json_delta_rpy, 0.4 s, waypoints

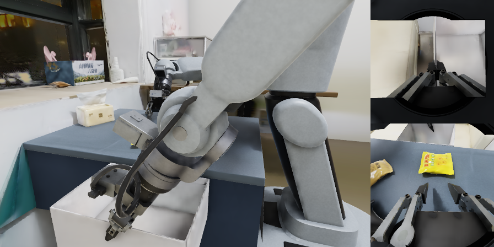R 462 98 32, -13 71 -69, 98 18 0, 51. L 364 524 -46, 56 1 -83, 1 -100 0, 3. Camera 132 790 272, 28 -92 -28, -96 -29 0

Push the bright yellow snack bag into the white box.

{"right": {"position": {"x": -1.2, "y": 3.9, "z": -8.9}, "grip": 0.50}, "left": {"position": {"x": 0.9, "y": -0.2, "z": 0.3}, "rotation": {"roll": -0.1, "pitch": -0.1, "yaw": -0.1}, "grip": 0.00}}
